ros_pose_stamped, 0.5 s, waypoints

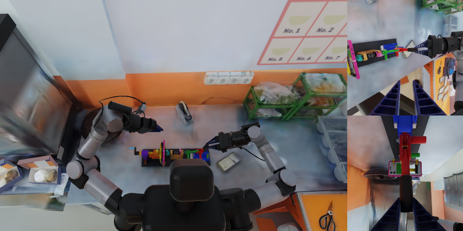R 361 -185 214, 4 82 -57, -100 2 -4, 20. L 373 88 418, 16 -71 -69, -13 -71 70, 21. Camera -100 49 1320, 53 -3 -85, -5 -100 1
right_pose: {position: {x: 0.3611, y: -0.1852, z: 0.2141}, orientation: {x: -0.625, y: 0.627, z: 0.314, w: 0.344}}
right_gripper: {position: 0.0200}
left_pose: {position: {x: 0.3730, y: 0.0883, z: 0.4176}, orientation: {x: 0.918, y: -0.027, z: 0.100, w: 0.383}}
left_gripper: {position: 0.0210}

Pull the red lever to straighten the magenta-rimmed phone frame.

right_pose: {position: {x: 0.3609, y: -0.2024, z: 0.2074}, orientation: {x: -0.598, y: 0.606, z: 0.357, w: 0.384}}
right_gripper: {position: 0.0000}
left_pose: {position: {x: 0.3731, y: 0.0882, z: 0.4175}, orientation: {x: 0.918, y: -0.027, z: 0.100, w: 0.383}}
left_gripper: {position: 0.0216}
